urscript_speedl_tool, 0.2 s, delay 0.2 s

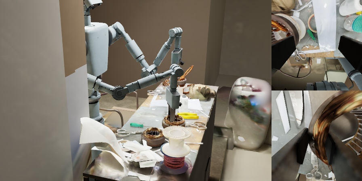R 213 814 1749, -2 100 -1, 17 0 -99, 28. L 282 677 2189, -3 100 3, -33 1 -94, 88. Camera 902, 0 34 94, 100 0 0

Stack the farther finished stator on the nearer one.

speedl(in_tool([-0.143, 0.036, -0.124, -0.02, 0.00, -0.63]), a=5) # right
rq_move(213) # right
speedl(in_tool([0.000, 0.000, 0.000, 0.00, 0.00, 0.00]), a=5) # left
rq_move(1) # left
